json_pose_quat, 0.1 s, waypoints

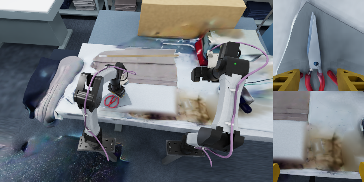R 282 -298 316, 47 -1 -88, 1 -100 2, 93. L 321 166 31, -4 1 -100, -52 -85 2, 42. Camera -164 12 926, 50 3 -87, 5 -100 0
{"right": {"position": [0.282, -0.298, 0.316], "rotation": [0.009, 0.970, 0.008, 0.243], "gripper": 0.093}, "left": {"position": [0.321, 0.166, 0.031], "rotation": [0.002, 0.963, -0.270, -0.021], "gripper": 0.042}}

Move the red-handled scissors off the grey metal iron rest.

{"left": {"position": [0.329, 0.165, 0.020], "rotation": [0.002, 0.965, -0.264, 0.000]}}
